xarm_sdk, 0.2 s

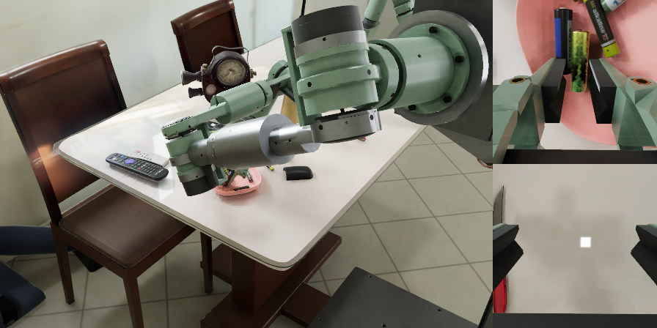R 401 -445 116, 26 1 -96, 1 -100 -1, 75. L 447 120 26, 36 19 -91, -80 -45 -40, 19. Camera -232 934 777, 50 -67 -55, -80 -60 0
right.set_servo_cartesian([400.8, -445.1, 116.3, -179.6, -15.3, 0.2])
right.set_gripper_position(850)
left.set_servo_cartesian([447.2, 120.3, 26.0, -156.2, -0.5, -61.1])
left.set_gripper_position(212)

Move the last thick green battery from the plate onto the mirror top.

right.set_servo_cartesian([400.8, -445.1, 116.3, -179.5, -15.4, 0.1])
left.set_servo_cartesian([446.4, 119.8, 25.3, -156.2, -0.4, -61.0])
left.set_gripper_position(99)
